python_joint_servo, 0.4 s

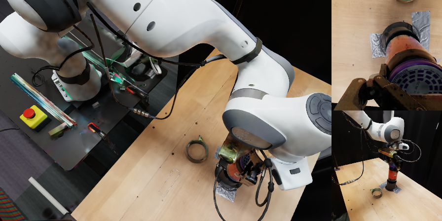R joints 3 32 9 -93 -7 125 4, 677 118 168, 1 -2 -100, -17 99 -2, 72. Camera 591 -141 795, -30 34 -89, 75 67 0
arm.servo_j([0.044, 0.564, 0.158, -1.622, -0.118, 2.180, 0.065])
arm.gripper.move(0.072)

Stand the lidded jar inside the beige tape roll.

arm.servo_j([0.035, 0.534, 0.164, -1.639, -0.097, 2.167, 0.048])
arm.gripper.move(0.032)
